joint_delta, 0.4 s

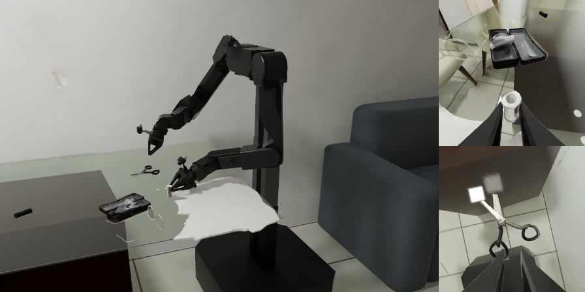R joints -25 28 56 -98 -37 -68 64, 533 -197 101, 41 -11 -91, -26 -97 0, 18. L joints -1 -5 -36 82 18 44 -2, 518 121 48, 92 16 -36, 18 -98 2, 20. Torso joints 11. Base. Camera 918 1635 805, -36 -87 -34, -93 38 0

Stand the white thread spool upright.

R500500500500500500500501 L500500500480500490523489 B500500500
